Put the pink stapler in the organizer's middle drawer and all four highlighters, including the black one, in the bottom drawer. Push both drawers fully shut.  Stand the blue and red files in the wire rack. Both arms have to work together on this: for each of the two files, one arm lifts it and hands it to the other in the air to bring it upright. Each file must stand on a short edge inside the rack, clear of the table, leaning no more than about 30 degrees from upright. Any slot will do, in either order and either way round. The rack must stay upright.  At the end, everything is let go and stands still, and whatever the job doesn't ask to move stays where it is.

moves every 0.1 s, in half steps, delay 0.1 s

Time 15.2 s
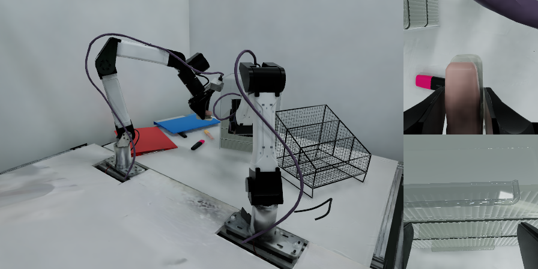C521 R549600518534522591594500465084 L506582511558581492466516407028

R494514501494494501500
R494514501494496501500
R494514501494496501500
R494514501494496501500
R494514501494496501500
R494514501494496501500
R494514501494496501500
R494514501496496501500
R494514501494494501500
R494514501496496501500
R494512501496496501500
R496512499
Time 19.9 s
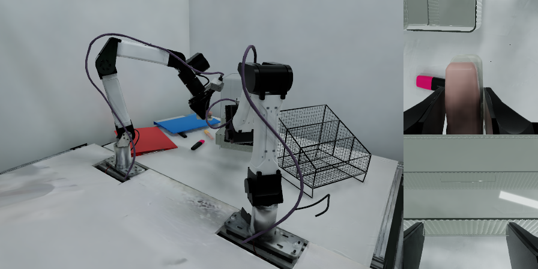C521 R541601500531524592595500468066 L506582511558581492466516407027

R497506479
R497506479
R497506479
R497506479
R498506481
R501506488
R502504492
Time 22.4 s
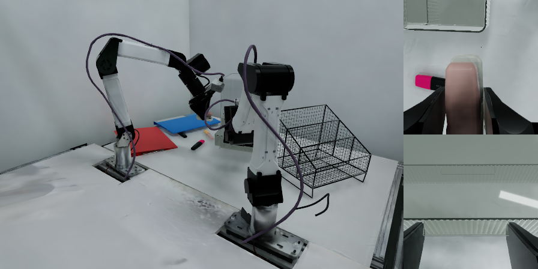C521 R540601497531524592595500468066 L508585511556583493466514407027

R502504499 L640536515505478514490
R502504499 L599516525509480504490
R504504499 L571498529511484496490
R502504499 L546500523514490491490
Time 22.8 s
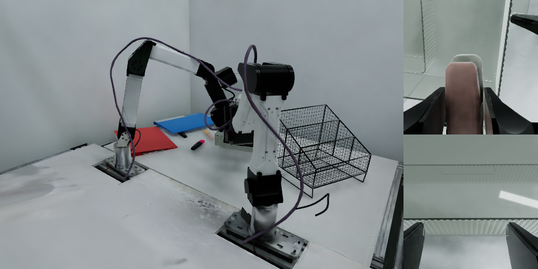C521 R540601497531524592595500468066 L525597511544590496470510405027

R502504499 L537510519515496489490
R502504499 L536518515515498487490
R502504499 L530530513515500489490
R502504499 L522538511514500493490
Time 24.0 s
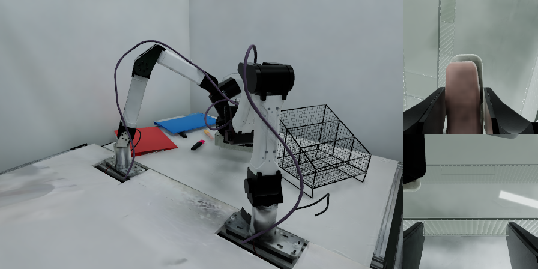C521 R540601497531524592595500468066 L530606515547588507475521405027

R502504499 L512494503505504497490
R502504499 L510496502505504497490
R502504499 L510496502505504497490
R502504499 L510494500505504497490
R502504499 L510494500505504497490
R502504499 L510494500505504497490
R502504499 L510494500505504497490
R502504499 L510494500505504497490
R500504498 L510494500503504497490
R500504498 L510494502503504497490
R500504498 L510494502503504497490
R500504498 L510494502503504497490
R500504498 L509494504505504497490
R500504498 L509494504505504497490
R500504498 L509494504505504497490
R500504498 L510494502503504497490
R500504498 L510494502
R502504499 L510496502
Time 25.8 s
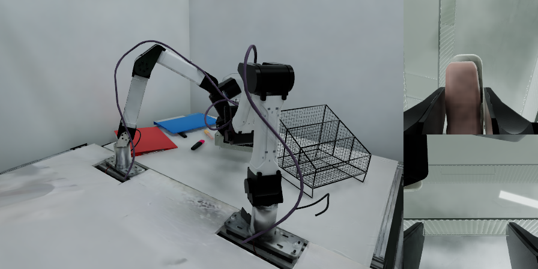C521 R540601497531524592595500468066 L531606515548588507474522406027

R502504499 L510494502
R500504498 L508496502
L507494504
R500504498 L507494504
R500504498 L507494504
R502504499 L508492502503500497514
L508490502503500497508
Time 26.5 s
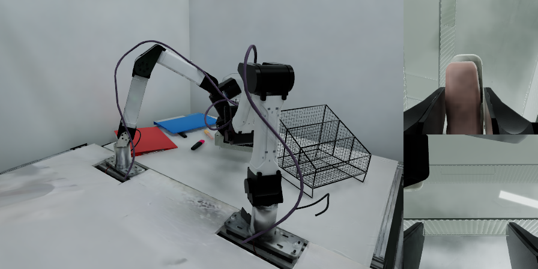C521 R540601497531524592595500468066 L531607515548588507474522406027

R500504498 L504474499499500498506
R500504498 L499460496494500499500
L494436490490500500500
R500504498 L491412488485498501500
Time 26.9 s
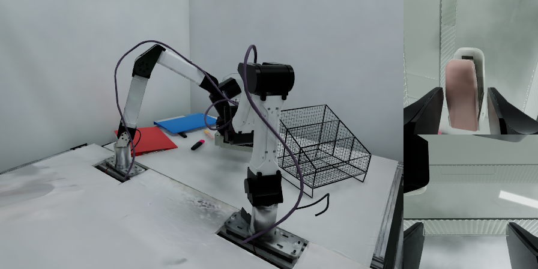C521 R540601497531524592595500468066 L531606515547588507474522406034

L476410488486498497500
L457418490489496495500
L413444510498490491505
R502504500 L379462533507486487505
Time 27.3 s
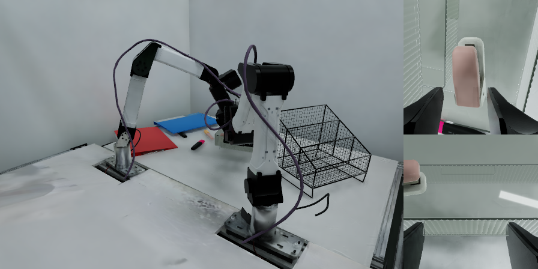C521 R540601497531524592595500468066 L528596515548587505473520406035

R505502512 L346488560514476485507
R509502523 L346494587524470477500
R517500549 L364498614533460473506
R526498572 L377504629539456474500
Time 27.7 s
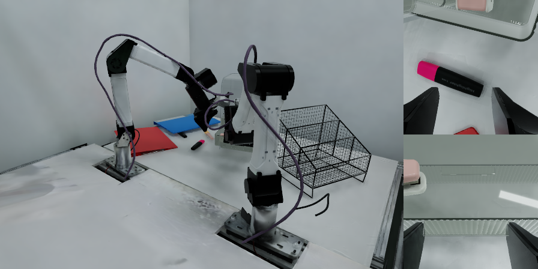C521 R540601498531524592595499468066 L504598522549586514486524404042

R531496585 L399512649544448486506
R533496586 L412520662548440497500
R528496572 L437524672556434517505
R526496566 L452532676562430533500
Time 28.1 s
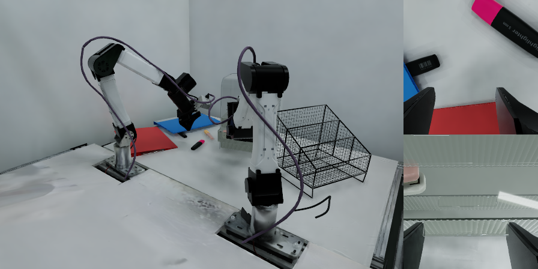C521 R545601510532525591594499467066 L485604545542578546515544412049

R521496552 L474536662566432551500
R518496545 L490518654573432556500
R516496539 L509486638579442547500
R513496534 L512472614579448541500
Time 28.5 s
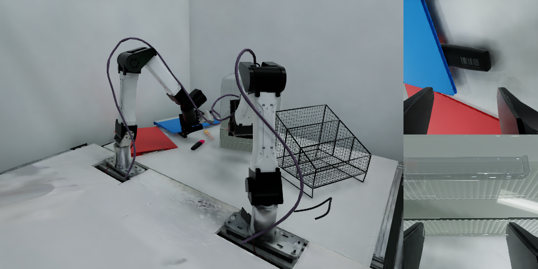C521 R547601515532525591594499467066 L481617564506573568519566427050

R510498527 L502466581563458531500
R509498521 L494462560550466524500
R507498516 L493458539536476513500
R507498516 L494458527527484506500
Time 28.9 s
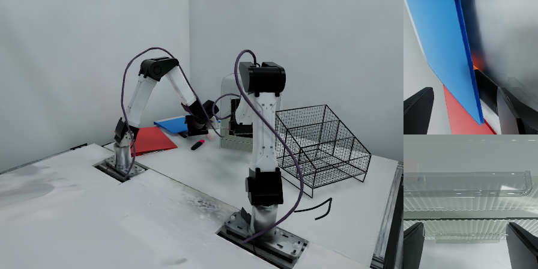C521 R547601517532525591594499467066 L482619575482553583515585449050

R507498516 L495466519520488503500
R507498516 L498472516514492501500
R507498516 L499476512510492500500
R507498516 L502478511508494500500
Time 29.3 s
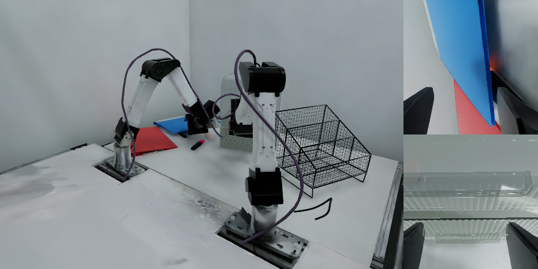C521 R547601517532525591594499467066 L482617577479547586515588455050

R505498514 L502480511508494500500
R504498509 L500480510508494502500
R503498507 L500480510508494502500
R503498507 L500480510508494502500
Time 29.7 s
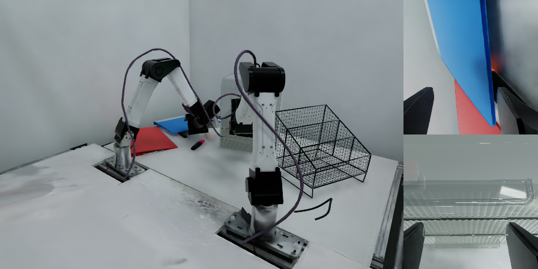C521 R548601518532525591594499467066 L482617577478547586515588456050

R503498507 L500482510508494502500
R503498507 L502482511508494502500
R503498507 L502482511508494500500
R503498507 L502482511508494500500
R503498507 L500480508506494499500
R503498507 L500480508506494499500
R503498507 L500480508506494499500
R503498507 L500480510506494501500
R503498507 L500480508506494501500
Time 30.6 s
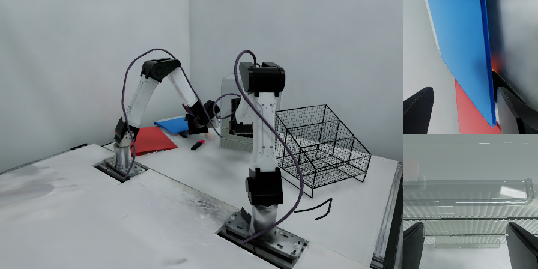C521 R548601518532525591594499467066 L482616577478546586515589456050

R503498507 L500482508506496501500
R503498507 L495490503503496503500
R503498507 L493492503503496503500
R503498507 L495492503503496503500
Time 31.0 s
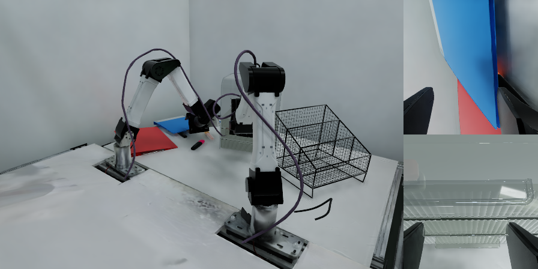C521 R548601518532525591594499467066 L483615578478546586516589457050

R503498507 L495492503
R503498507 L495492503
R503498507 L495492503
R503498507 L495492503
R503498507 L496492501
R503498507 L498494501
R503498507 L498494501
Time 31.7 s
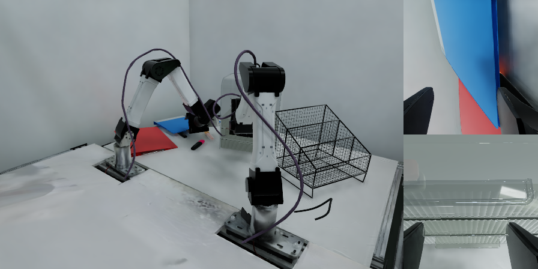C521 R548601518532525591594499467066 L482615578478545587516589458050

R503498507 L501496502
R503498507 L507500504
R503498507 L512502503
R503498507 L512504503
R503498507 L514504501
R503498507 L515502499
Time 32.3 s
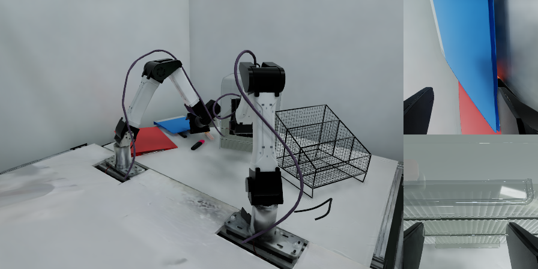C521 R548601518532525591594499467066 L484616579477545586515589458050

R503498507 L516502500
R503498507 L517504498
R503498507 L513504497
R503498507 L513508497
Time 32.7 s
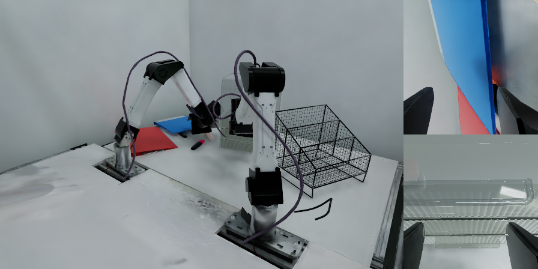C521 R548601518532525591594499467066 L486617579477545587515589458050

R503498507 L511510496
R503498507 L509506498
R501498506 L509510498
R501498504 L509514496
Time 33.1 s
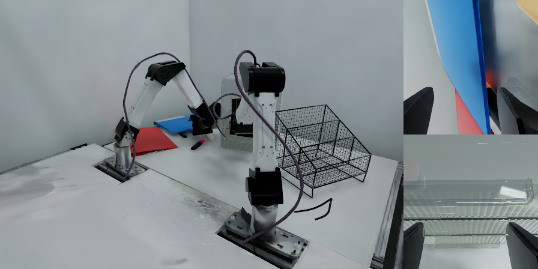C521 R548601518532525591594499467066 L487618580477545586515589458050

R499498506 L509514496
R499498506 L509516496
R499498506 L509516496
R499498506 L511514496
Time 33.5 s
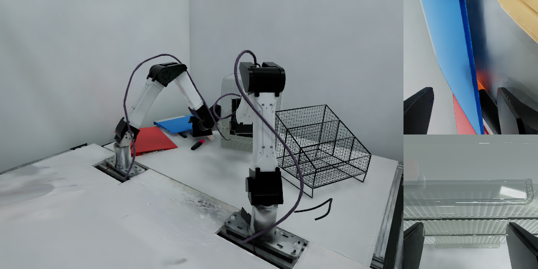C521 R548601518532525591594499467066 L487621580475545586514589457050

R499498506 L511516496503500495500
R499498506 L511522496
R499498506 L500500500500500500500
R499498506 L500500500500500500500
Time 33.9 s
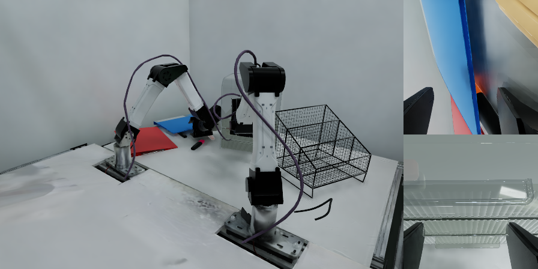C521 R548601519532525591594499467066 L487621580476543587516590459050

R497498505
R497498505
R497498503 L496500507
R497498503 L494500517
R497498503 L492502527
R497498503 L492502533
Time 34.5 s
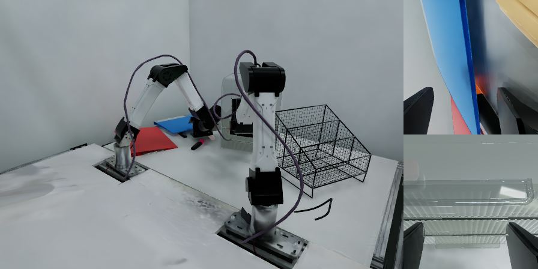C521 R548601519532525591594499467066 L487621581476543587515590460050

R497498503 L493504539
R497498505 L495504540
R497498503 L499504539
R497498505 L501504539497506497500
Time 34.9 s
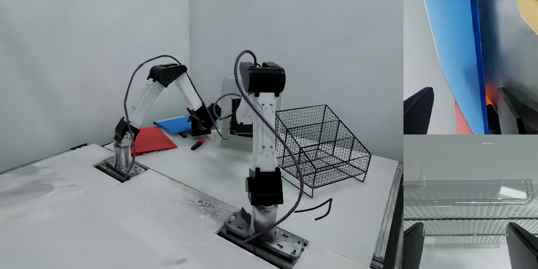C521 R548601519532525591594499467066 L485621585474543587515590460050

R497498503 L501504539497506497500
R497498503 L501506541499506498500
R497498503 L501504541
R497498505 L502504542
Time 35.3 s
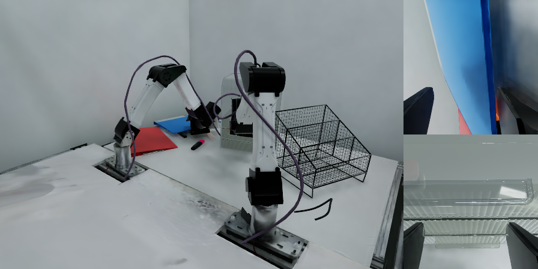C521 R548601519532525591594499467066 L483621589475543587514590459050

R497498503 L501504541
R497498503 L501504541
R497498503 L500504537
R497498503 L500504533
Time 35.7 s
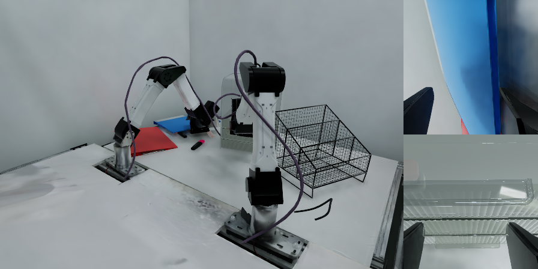C521 R548601519532525591594499467066 L483621595475543587515590460050

R497498505 L502504525
R497498503 L504504519
R497498503 L505500515502504500460
R497498503 L503496515503504503460
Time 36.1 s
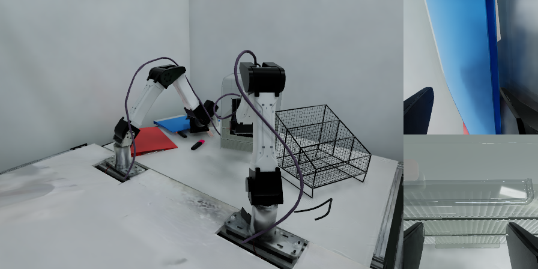C521 R548601519532525591594499467066 L482621596475543587514590459046

R499498504 L503490515507504504460
R497498505 L503484515512504503486
R497498505 L501488513509504506489
R497498503 L501500506504508509492
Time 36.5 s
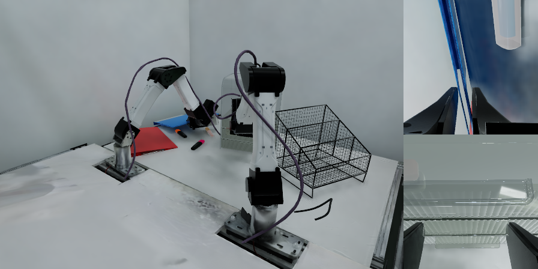C521 R548601519532525591594499467066 L482617598473536589514593467009

R497498503 L501504502501510513494
R497498503 L502506499501512515495
R497498503 L501498494506512518500
R497498503 L502488492509512521500
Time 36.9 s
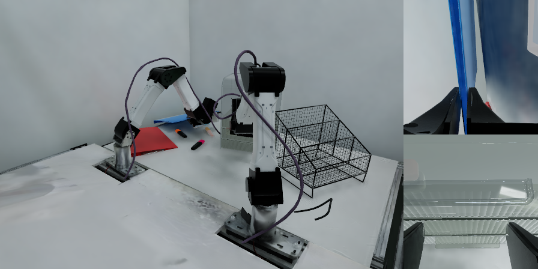C521 R548601519532525591594499467066 L482613600472529592513596474004

R497498503502498500519 L499468494516510520500
R497498503502498500519 L501444494520508521498
R493496494502498500516 L504416491525506514498
R482474488508496502500 L505396489527504506498
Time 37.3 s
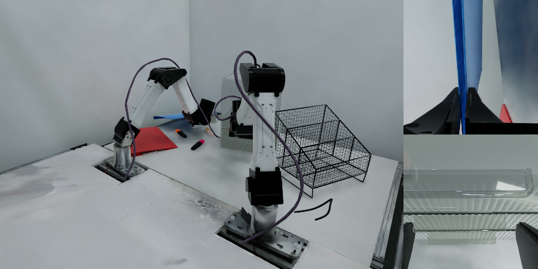C521 R550606517533530589594496466083 L482609600475521594501598479003

R468456470514496503500 L501370480534504479499
R461450450516498504500 L495348470539504458499
R453416448523502506500 L497322462542512434499
R446382460531506509500 L503306462545518416499
